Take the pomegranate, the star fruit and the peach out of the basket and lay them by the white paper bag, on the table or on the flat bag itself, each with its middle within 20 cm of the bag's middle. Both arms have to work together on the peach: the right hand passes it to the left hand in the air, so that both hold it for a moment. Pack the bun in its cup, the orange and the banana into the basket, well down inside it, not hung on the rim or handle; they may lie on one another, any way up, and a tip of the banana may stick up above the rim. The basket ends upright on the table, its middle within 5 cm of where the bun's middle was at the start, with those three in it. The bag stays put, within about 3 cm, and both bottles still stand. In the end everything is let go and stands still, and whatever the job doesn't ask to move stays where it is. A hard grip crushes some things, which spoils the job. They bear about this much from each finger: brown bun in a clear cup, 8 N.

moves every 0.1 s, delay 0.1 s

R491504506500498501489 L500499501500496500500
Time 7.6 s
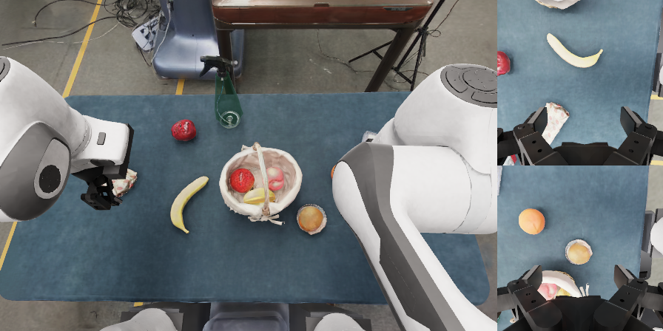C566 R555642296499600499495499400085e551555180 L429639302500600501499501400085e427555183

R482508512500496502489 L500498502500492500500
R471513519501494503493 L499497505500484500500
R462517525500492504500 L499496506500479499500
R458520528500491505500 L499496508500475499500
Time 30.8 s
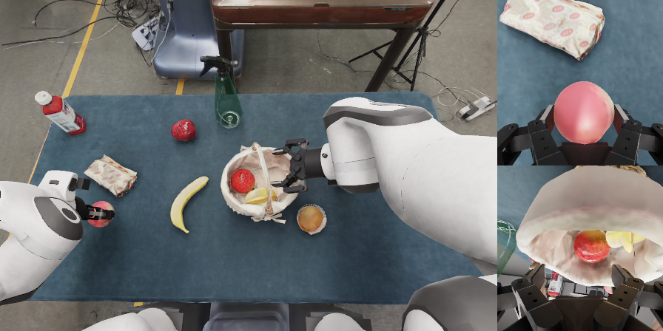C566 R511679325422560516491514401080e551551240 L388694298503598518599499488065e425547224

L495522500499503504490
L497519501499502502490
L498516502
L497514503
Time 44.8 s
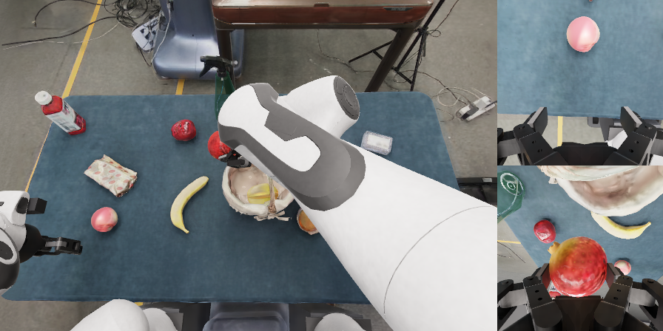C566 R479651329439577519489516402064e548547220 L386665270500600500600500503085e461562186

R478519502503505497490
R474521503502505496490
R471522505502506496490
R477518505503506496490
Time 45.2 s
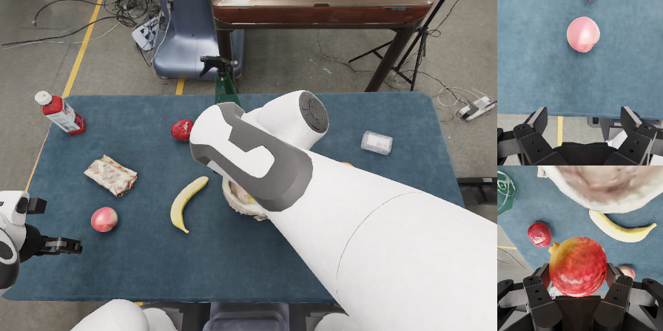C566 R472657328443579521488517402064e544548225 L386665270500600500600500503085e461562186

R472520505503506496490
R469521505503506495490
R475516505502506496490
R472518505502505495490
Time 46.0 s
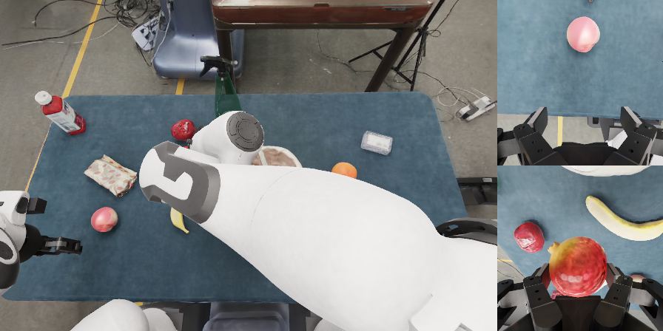C566 R453670328453585525482518403064e533553239 L386665270500600500600500503085e461562186

R475514506503505495490
R472517506503505496490
R470519507503506496490
R476514507504505496490
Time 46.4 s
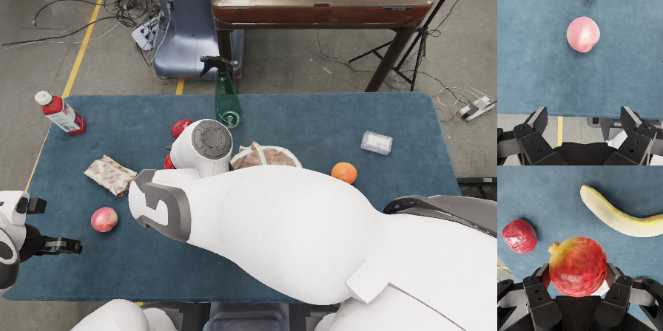C566 R445675328458587526481519404064e528556243 L386665270500600500600500503085e461562186

R472517507504505496490
R469519507504505496490
R474515507504504497490
R472519508503504497490
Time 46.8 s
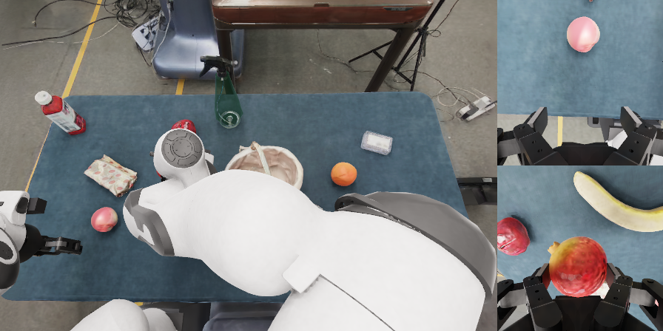C566 R436682328465589528478522405064e517562244 L386665270500600500600500503085e461562186

R471523508503505496490
R477518509503504497490
R477521507502504497490
R480521506502504497490
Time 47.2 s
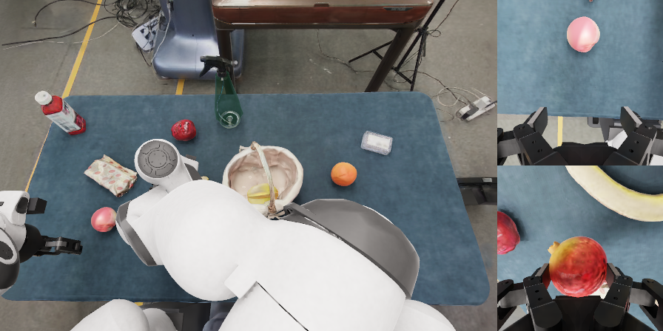C566 R429690329470590531476524406064e507568244 L386665270500600500600500503085e461562186

R482520507501504496490
R488513506501503497490
R490511506501502498490
R494510505
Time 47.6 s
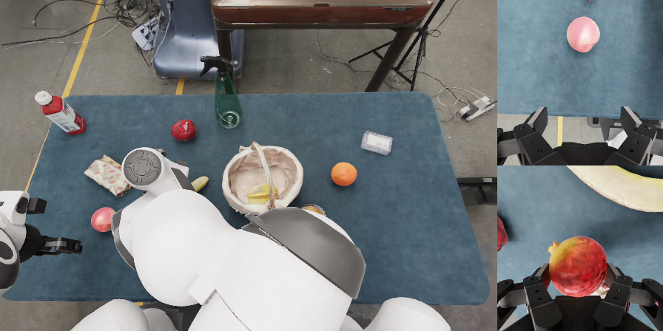C566 R424696329474591533475526407064e501573244 L386665270500600500600500503085e461562186

R496508505500502499490
R498507504
R499506503
R499505502
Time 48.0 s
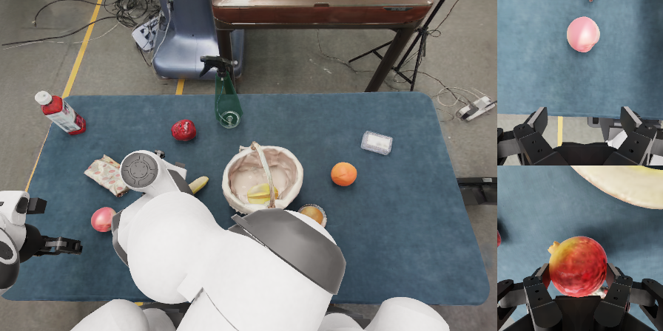C566 R423700330475591533474526407064e498576244 L386665270500600500600500503085e461562186

R500504502
R499504502
R499505502
R499502502
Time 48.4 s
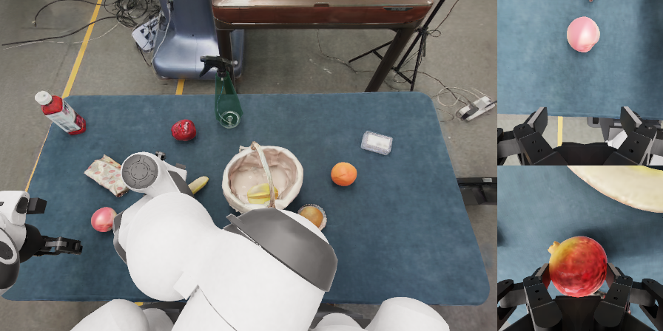C566 R423702330476592532474526407064e497577245 L386665270500600500600500503085e461562186

R499500502
R499500501501501501522
R499500501501501501522
R499500501501501501522
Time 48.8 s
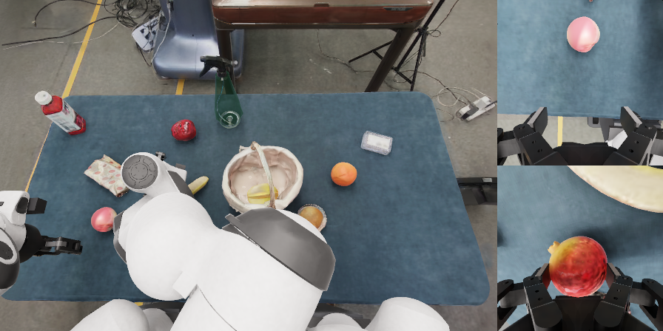C566 R423703330476592532474526407071e496578245 L386665270500600500600500503085e461562186

R499499502501501501515
R499497502501501501506
R499496501
R500496501
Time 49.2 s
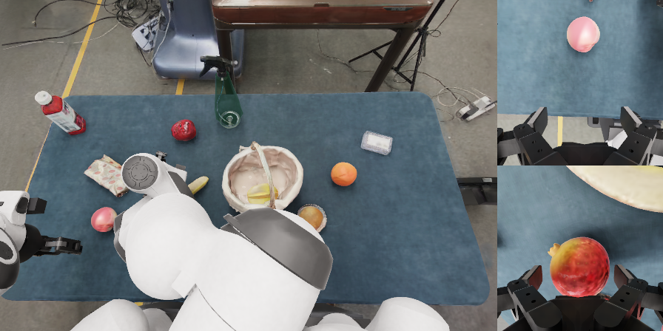C566 R423703330476591533473526407085e496578245 L386665270500600500600500503085e461562186

R500497500
R501498500
R501499500
R502499500
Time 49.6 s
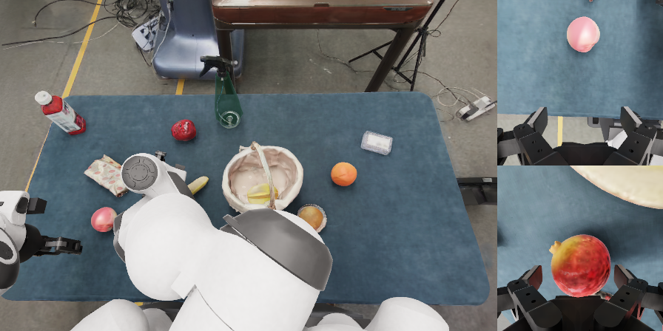C566 R423703331476591534473527408085e496578245 L386665270500600500600500503085e461562186

hold
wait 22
R502489495
R505478491
R513463487499498502493
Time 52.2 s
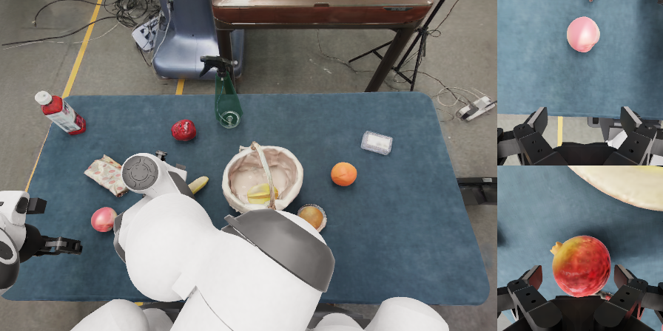C566 R423701330476591534473527408085e498576244 L386665270500600500600500503085e461562186

R521453483499498503493
R533451483497495504500
R543453484497493506500
R549459487496492507500
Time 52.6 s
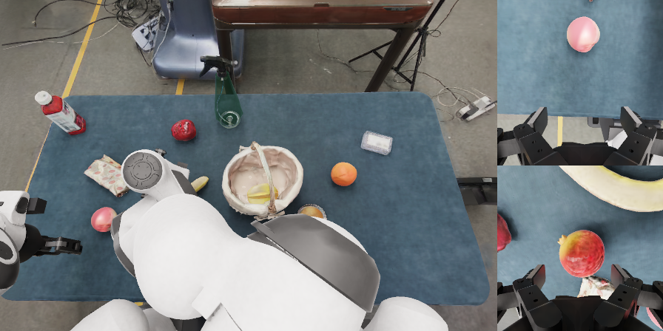C566 R428689326471590532475525406078e507567241 L386665270500600500600500503085e461562186

R551463491497493508500
R550467493498493508500
R548470494498493508500
R546472494499493508500
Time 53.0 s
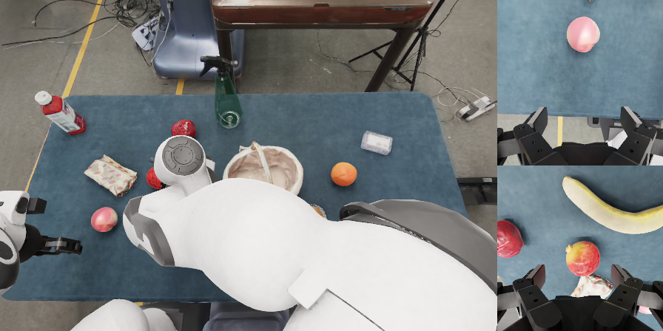C566 R441680324463589526479519404078e522558242 L386665270500600500600500503085e461562186

R545473494498493508500
R531480494498494506500
R529479494498494506500
R529478493497493507500
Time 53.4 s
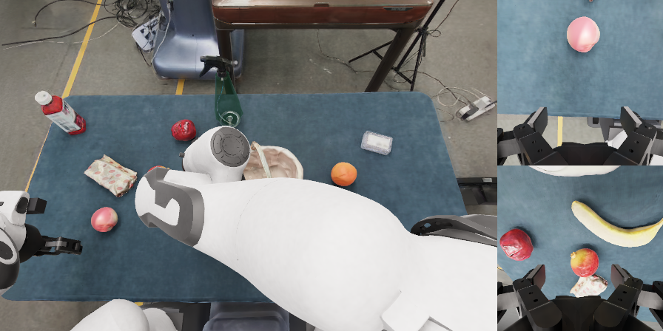C566 R455673323455586523483517403078e534552236 L386665270500600500600500503085e461562186

R534476493496492509500
R538472494496492510500
R528477496497494508500
R528476496498495508500
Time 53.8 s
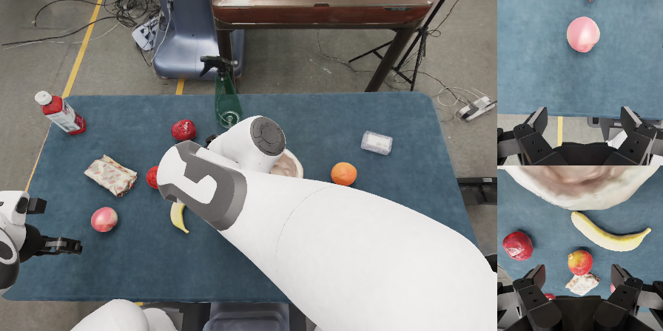C566 R466668321449584517488513402078e540550230 L386665270500600500600500503085e461562186

R529475495498494509500
R533473494497493510500
R539471496497493511500
R541469497498494511500
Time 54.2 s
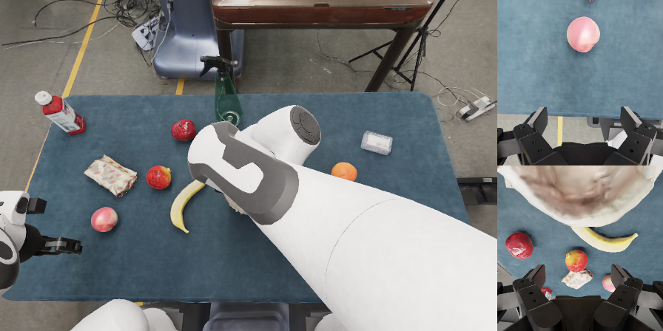C566 R475663320444582512493510401078e545548223 L386665270500600500600500503085e461562186

R541469497498494511500
R541471496498493510500
R542473497498492509500
R544477498499492509500
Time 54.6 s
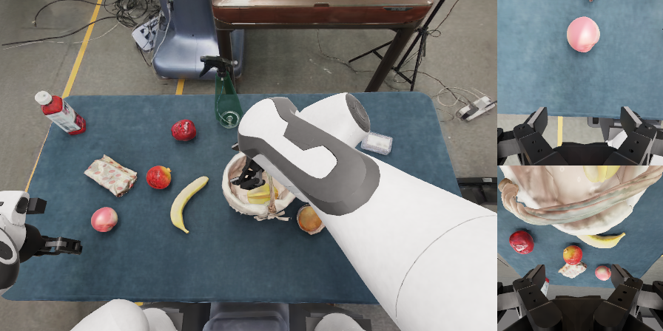C566 R489656318435576506498506400078e551547216 L386665270500600500600500503085e461562186

R545480500499493509500
R546488503499493509500
R547494505499493508500
R543505509499493508500
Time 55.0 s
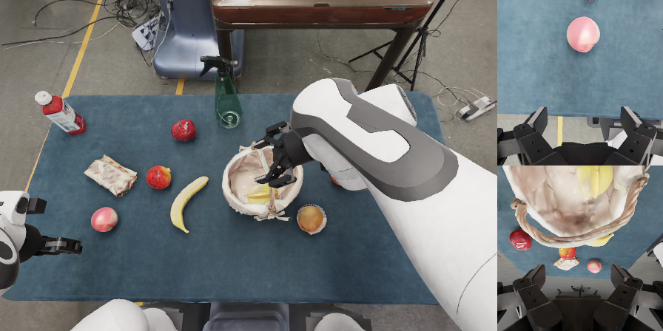C566 R504652317429570501503504400078e554547215 L386665270500600500600500503085e461562186

R540515514498493507500
R530528519498493507500
R523537524498493506500
R509544527498493505500
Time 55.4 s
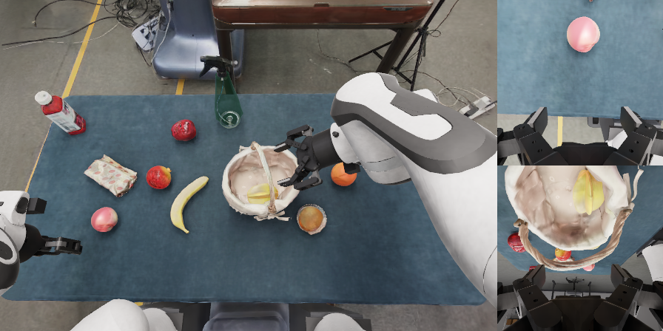C566 R513657316425566497507503400078e555547220 L386665270500600500600500503085e461562186

R498546528499494505500
R493533526500496505500
R488528526501497501500
R484523525503498497500
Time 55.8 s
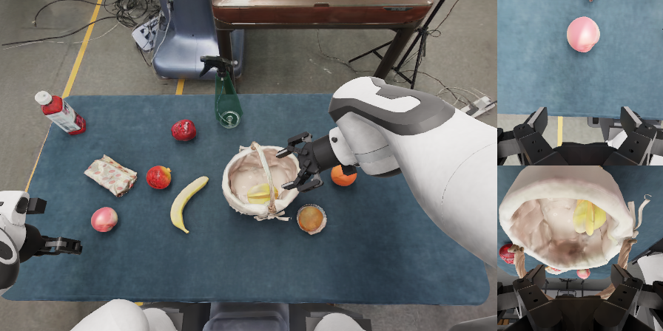C566 R515670318425565491512501401078e554549234 L386665270500600500600500503085e461562186

R485516524504499496500
R484515522504500494500
R486515520504502494500
R488515519503503494500
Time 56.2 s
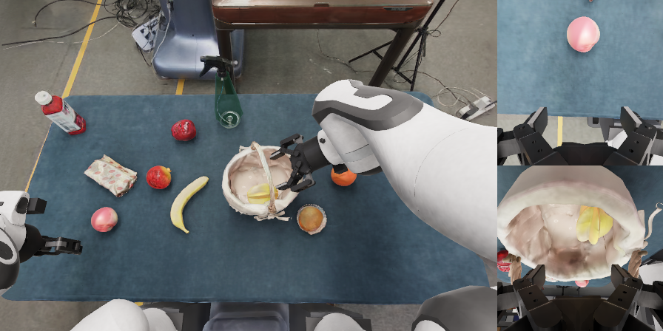C566 R511675320429570490515502401078e552551238 L386665270500600500600500503085e461562186

R489514517502504495500
R490513515501504496500
R491513513500505496500
R492513512499505496500
